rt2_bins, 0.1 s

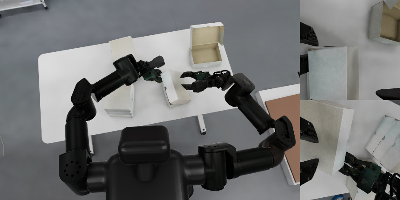R 459 -217 163, 32 62 -72, 85 15 51, 35. L 527 -119 66, 9 -58 -81, -99 -16 1, 15. Camera 4 -26 1320, 30 -1 -95, -7 -100 -1

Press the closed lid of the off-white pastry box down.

0 128 130 126 128 128 128 165 127 134 137 128 128 128 202
